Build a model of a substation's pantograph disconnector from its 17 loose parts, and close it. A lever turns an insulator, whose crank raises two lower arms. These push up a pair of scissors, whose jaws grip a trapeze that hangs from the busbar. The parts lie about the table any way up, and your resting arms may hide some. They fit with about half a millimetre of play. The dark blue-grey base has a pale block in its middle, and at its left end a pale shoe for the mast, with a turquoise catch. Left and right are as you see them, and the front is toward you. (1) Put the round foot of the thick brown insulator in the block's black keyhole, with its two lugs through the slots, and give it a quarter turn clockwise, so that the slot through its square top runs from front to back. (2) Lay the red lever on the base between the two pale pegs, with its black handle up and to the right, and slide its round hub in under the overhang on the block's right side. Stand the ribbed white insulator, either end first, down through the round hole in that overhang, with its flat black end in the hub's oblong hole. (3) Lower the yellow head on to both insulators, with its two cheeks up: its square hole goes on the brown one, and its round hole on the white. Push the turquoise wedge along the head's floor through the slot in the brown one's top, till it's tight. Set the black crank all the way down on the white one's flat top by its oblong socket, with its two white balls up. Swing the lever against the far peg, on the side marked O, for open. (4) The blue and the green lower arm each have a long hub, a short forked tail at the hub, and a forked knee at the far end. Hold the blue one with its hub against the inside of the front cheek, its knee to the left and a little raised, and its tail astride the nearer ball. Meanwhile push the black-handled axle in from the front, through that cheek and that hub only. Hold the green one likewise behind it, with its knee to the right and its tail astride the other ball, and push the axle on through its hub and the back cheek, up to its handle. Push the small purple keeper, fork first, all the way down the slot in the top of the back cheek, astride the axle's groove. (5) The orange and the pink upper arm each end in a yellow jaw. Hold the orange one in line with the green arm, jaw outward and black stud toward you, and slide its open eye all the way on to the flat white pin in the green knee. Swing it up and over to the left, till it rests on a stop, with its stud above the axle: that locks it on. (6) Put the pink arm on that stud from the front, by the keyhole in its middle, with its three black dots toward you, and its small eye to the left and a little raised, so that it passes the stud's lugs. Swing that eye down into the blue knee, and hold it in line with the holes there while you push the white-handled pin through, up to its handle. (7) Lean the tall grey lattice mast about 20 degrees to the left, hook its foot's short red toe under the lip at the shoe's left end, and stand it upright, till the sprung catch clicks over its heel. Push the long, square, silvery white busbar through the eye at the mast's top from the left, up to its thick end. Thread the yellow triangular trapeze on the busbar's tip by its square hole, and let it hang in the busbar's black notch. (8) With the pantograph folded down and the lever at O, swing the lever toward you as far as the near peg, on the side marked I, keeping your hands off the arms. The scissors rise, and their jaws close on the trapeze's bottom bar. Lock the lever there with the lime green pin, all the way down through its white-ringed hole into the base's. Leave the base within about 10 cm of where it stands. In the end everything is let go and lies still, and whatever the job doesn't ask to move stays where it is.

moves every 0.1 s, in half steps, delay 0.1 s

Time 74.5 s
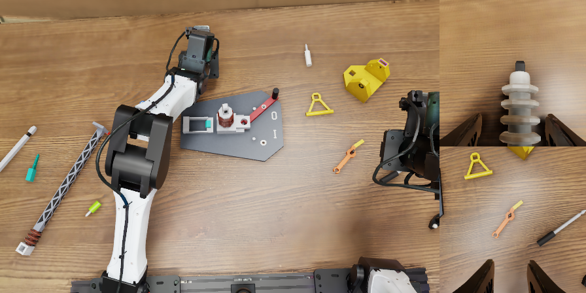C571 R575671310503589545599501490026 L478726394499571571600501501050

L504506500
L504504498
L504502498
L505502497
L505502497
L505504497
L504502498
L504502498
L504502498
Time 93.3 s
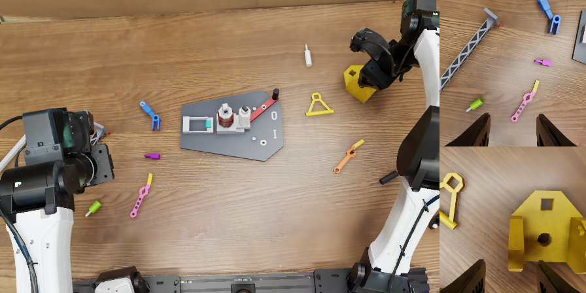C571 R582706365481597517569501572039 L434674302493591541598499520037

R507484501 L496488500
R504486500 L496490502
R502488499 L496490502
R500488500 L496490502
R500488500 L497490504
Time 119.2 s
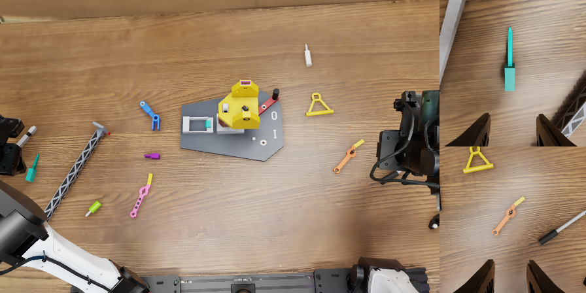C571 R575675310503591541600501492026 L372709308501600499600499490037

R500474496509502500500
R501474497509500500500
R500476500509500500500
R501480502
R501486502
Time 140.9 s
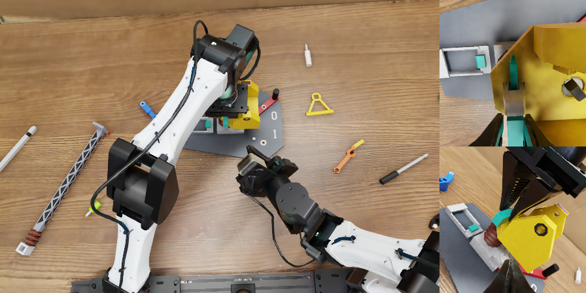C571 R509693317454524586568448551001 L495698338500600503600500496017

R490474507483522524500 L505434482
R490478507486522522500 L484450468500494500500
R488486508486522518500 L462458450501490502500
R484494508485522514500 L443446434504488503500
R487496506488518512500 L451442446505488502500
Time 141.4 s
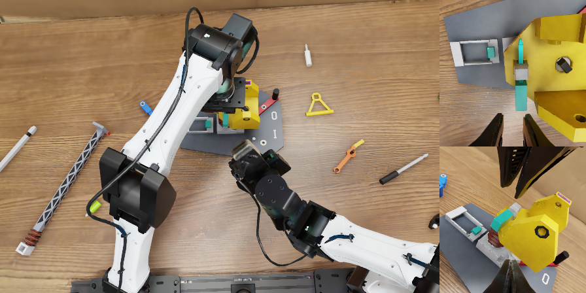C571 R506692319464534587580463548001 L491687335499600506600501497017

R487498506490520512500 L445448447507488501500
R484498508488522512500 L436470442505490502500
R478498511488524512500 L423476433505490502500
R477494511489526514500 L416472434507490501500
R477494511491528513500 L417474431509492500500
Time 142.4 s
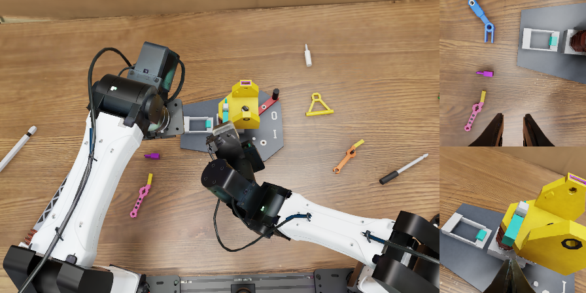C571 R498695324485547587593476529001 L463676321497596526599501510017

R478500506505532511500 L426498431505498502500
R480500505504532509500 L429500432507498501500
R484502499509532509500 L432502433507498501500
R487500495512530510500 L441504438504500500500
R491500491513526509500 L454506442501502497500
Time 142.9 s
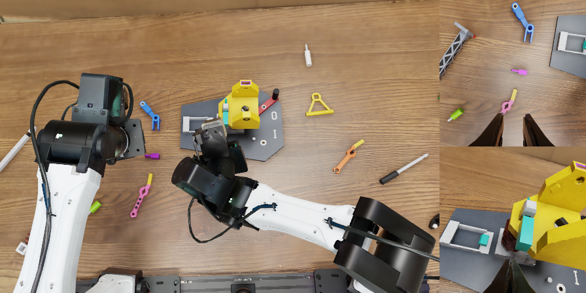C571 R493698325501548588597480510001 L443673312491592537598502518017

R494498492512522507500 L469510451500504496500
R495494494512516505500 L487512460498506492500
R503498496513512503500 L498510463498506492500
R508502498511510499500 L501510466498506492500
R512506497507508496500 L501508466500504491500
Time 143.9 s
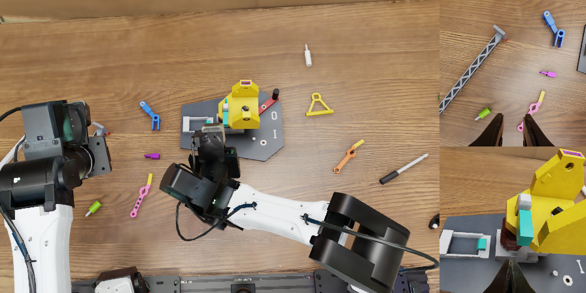C571 R493700326509544589599485498001 L431671306487589544598504521017

R516514497505504491500 L515512475497504490500
R515510495505504491500 L520516477495506489500
R517510494505504491500 L522516480495506489500
R517510494504504489500 L522516480495504489500
R517510494502504490500 L522518480495504489500
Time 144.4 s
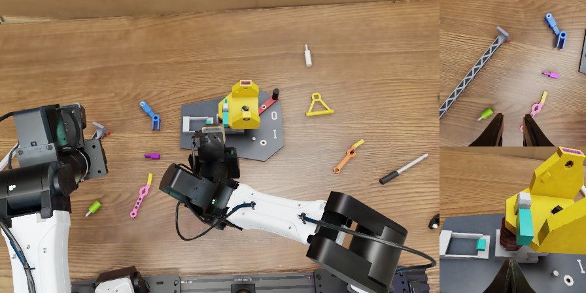C571 R493700326509544589599485497001 L430670305487588545598504521017

R515510495502502490500 L522516480495504489500
R513510494503502492500 L519514484496502491500
R509506496502502495500 L514508487496502493500
R504502498 L509506491
L505504496
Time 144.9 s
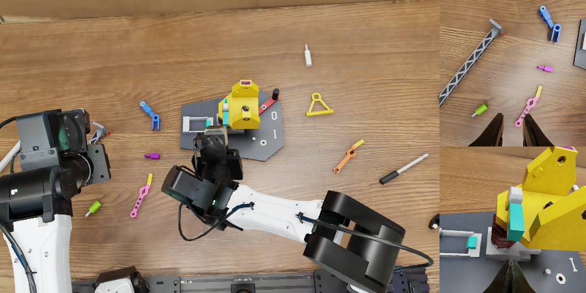C571 R495702326513542590598481495001 L433672303491589544598500519017

hold
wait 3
R500504504498498496500
R503506510497496495500
R503506516497496495500
R505506520497496495500
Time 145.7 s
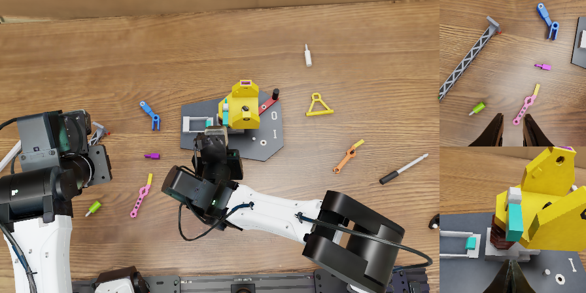C571 R495702326513542590598481495001 L433672303492589544598499519017

R507506523496498497500
R508506525
R504506518
R502506517
R497504517
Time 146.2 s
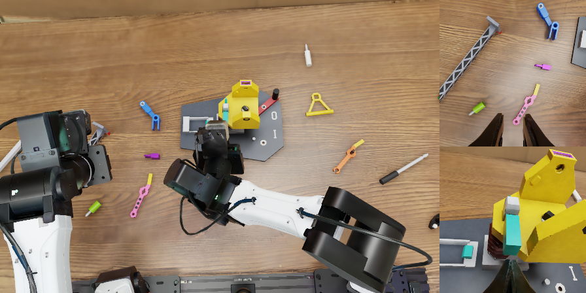C571 R496701329513541590598481494001 L433672303492589544598499519017

R499502521498498501500
R498498523500500504500
R498496519
R498498514
R497498513
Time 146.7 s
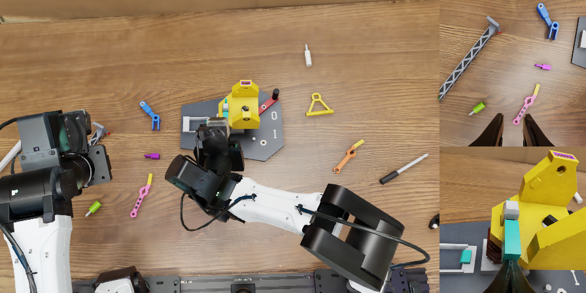C571 R496702331514541590598481494001 L433672303492589544598499519017

R497498513
R497498513
R495498509
R497498508
R497496508
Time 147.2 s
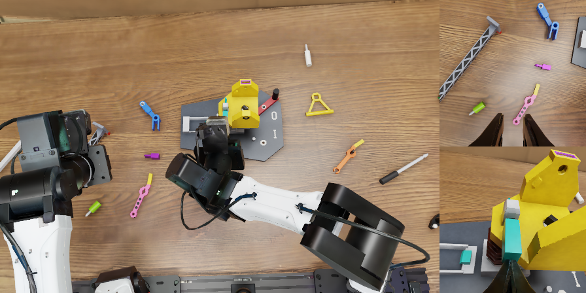C571 R496702331513541590598481495001 L433672303492589544598499519017

R498496505
R498496505
R498496505
R498496505
R500496504
R500496504
R500496504
R500496504
R500496504
R500496504
R500496504
R497498481501500502538
R496498460502500504538
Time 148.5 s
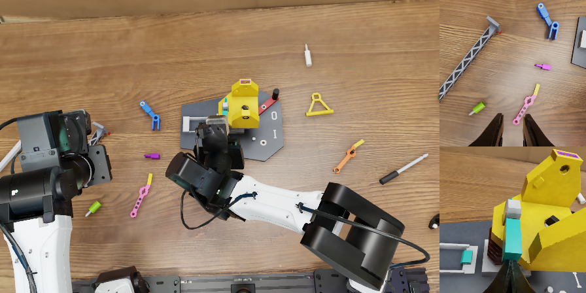C571 R495702331512542590598481496021 L433672303492589544598499519017

R497496439500504500518
R498492423497506499500
R504484422495510498500
R518482429489514496500
R541484438487516495500
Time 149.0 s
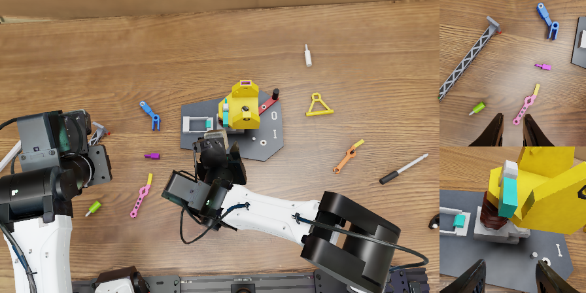C571 R500704320522550583594466496039 L433672303492589544598499519017

R550490442483516497500
R535492454488512503500
R538488455486510507500
R549482454482510504500
R556480455480510501500
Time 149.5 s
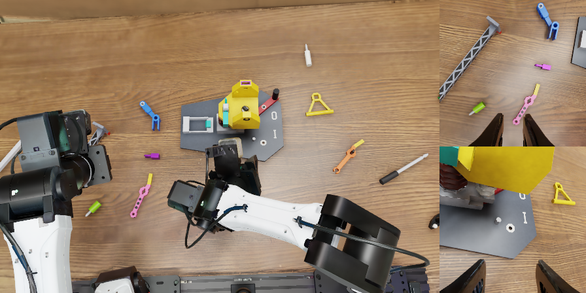C571 R510705313534558574590457492039 L433672303492589544598499519017

R566486452479510499500
R581492451474510497500
R584494452474510497500
R584492454475508499500
R586494453472506498500
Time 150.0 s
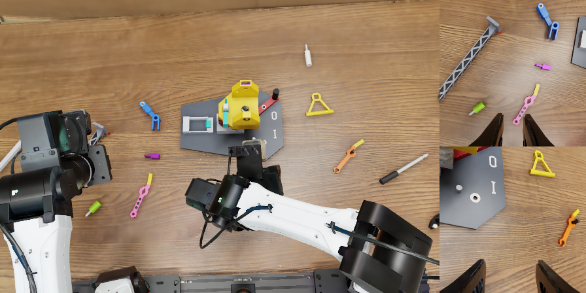C571 R524702306541569559589454492039 L433672303492589544598499519017

R592496451470504497500
R593498452470502499500
R592498451470500499500
R593500450470500499500
R592500451470498502500
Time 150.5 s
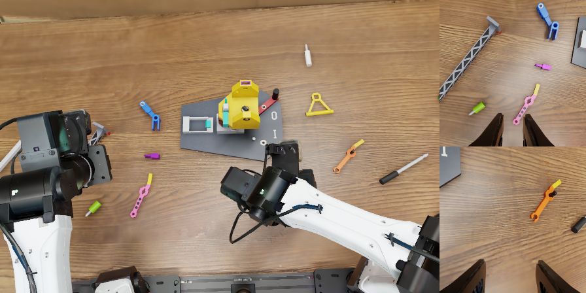C571 R540700300543578544589454494039 L433672303492590544598499519017

R593502452470498503500
R590504452470496503500
R590506452473494504500
R589508450472492507500
R587506451473490509500
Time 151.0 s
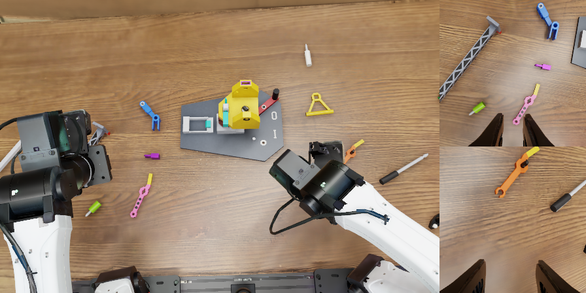C571 R558699295540587530591460494039 L433672303492590544598499519017

R583508451476488510500
R581512451476486510500
R576514451477484511500
R574514450478484513500
R568514453481482516500
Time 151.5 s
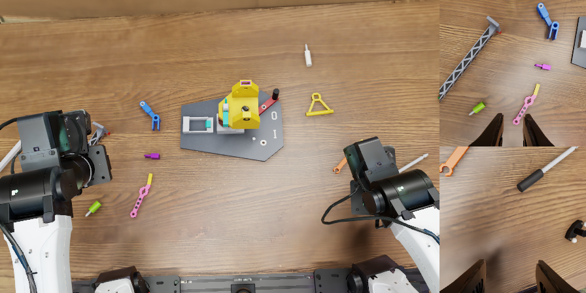C571 R580697288532593518595469490039 L433672303492590544598499519017

R565516459484480517500
R532518469486476513500
R529518472489476514500
R539514474495482518500
R556510473498486519500
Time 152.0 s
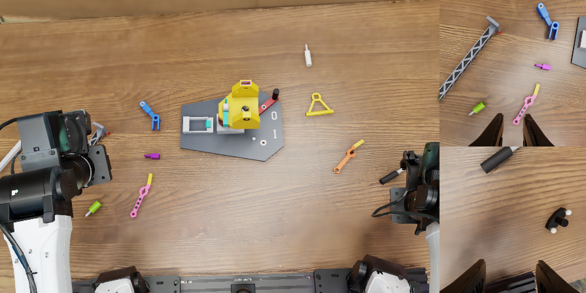C571 R596697283525596512596476488039 L433672303492590544598499519017

R529510486497480517500
R529504495503478516500
R542500495509484518500
R559500489511490519500
R532502498510484515500
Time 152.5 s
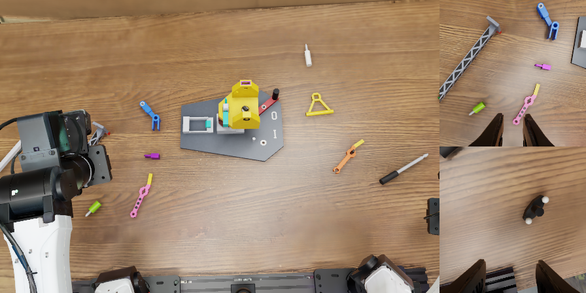C571 R610698277515598512598487484039 L433672303492590544598499519017

R524504504513484514500
R525502506518488514500
R530504503518494514500
R523504506517492512500
R510502511515492508500
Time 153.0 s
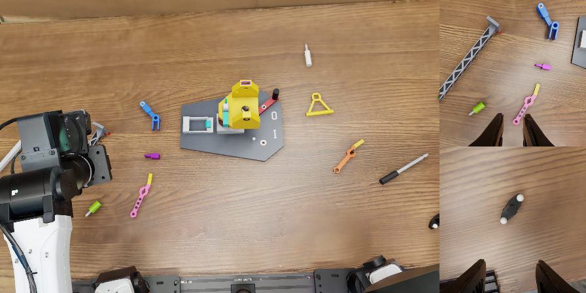C571 R619700274507598518598496483039 L433672303492590544598499519017

R499506516513490505500
R492512520511492504500
R486516518509492505500
R480522514506494508500
R475528512504496509500
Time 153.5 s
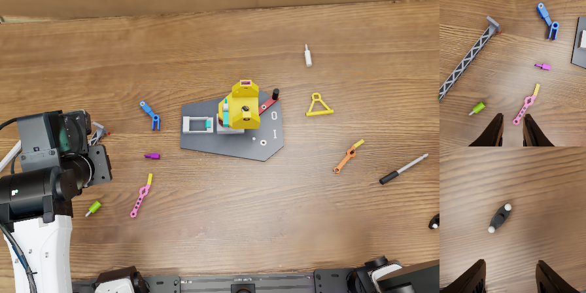C571 R623700276508597524599495485039 L433672303492590544598499519017

R472532511503496512500
R469532509503496512500
R470526508503496510500
R468522507503496510500
R470518506503496510500
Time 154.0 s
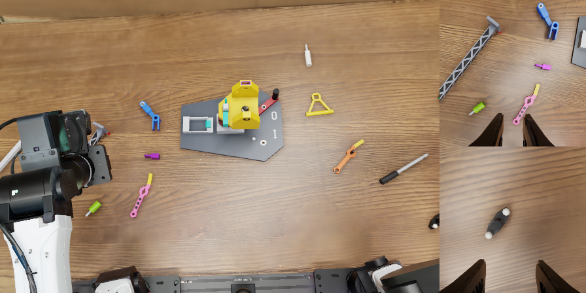C571 R623702277508597524599496485039 L433672303492590544598499519017

R470518506503496510500
R470516506503496510500
R470516506503496510500
R476512505502496508500
R485506505
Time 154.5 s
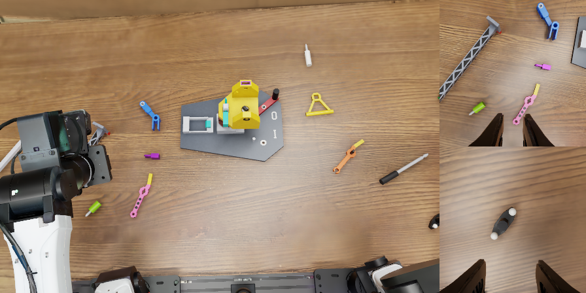C571 R621704277505597525599499485039 L433672303492590544598499519017

R489502505
R493500504
R494500501
hold
hold
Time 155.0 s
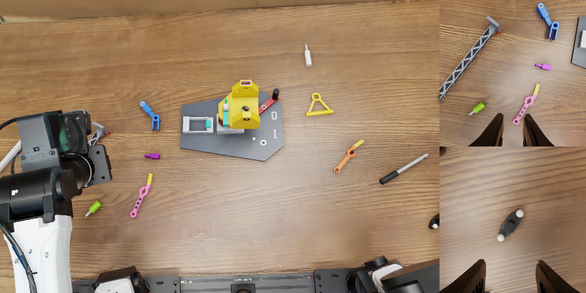C571 R620705277503597526599501486039 L433672303492590544598499519017

hold
hold
R496514502500490500500
R495528503498480501500
R495548509500478500500
R500558513500480500500
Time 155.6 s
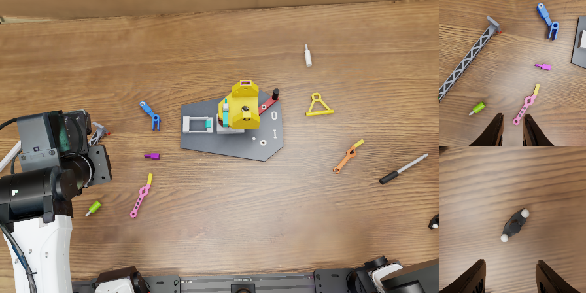C571 R619708278502597526600500492039 L433672303492590544598499519017

R498552510499484503500
R499544507499490503500
R503536510
R500534509
R501530506
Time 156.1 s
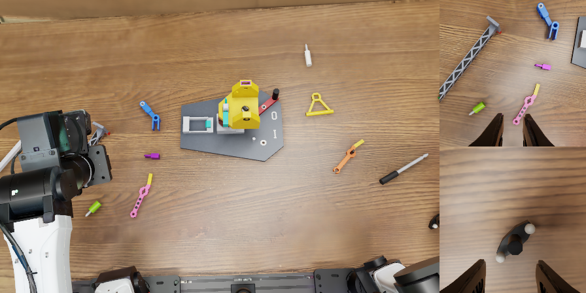C571 R619716280500597526600500499039 L433672303492590544598499519017

R502522504
R502520504
R504520507
R504522507
R504522507500502500500
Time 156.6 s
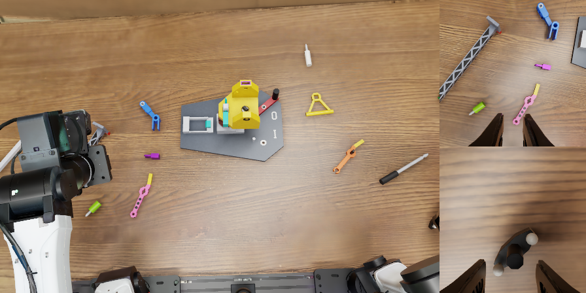C571 R619719281500597526600500500039 L433672303492590544598499519017

R504520505
R503514501
R502510499
R502508499
R502508499
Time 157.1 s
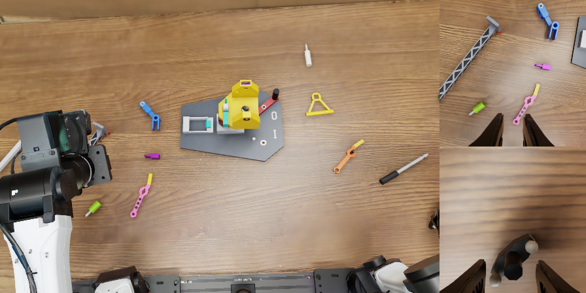C571 R619721282501596527600499501039 L433672303492590544598499519017

R502508499
R502508499
R502504499
hold
hold
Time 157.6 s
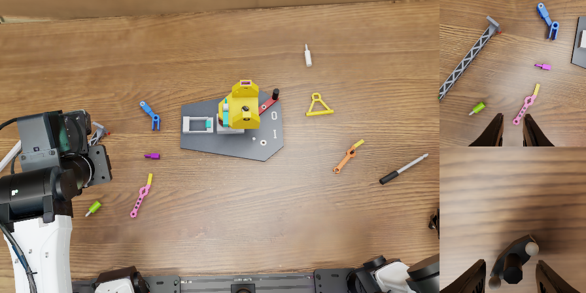C571 R619722282500596526600500499039 L433672303492590544598499519017

hold
R502500499500500500461
R502500499500500500461
R502500499500500500487
R502500499500500500488
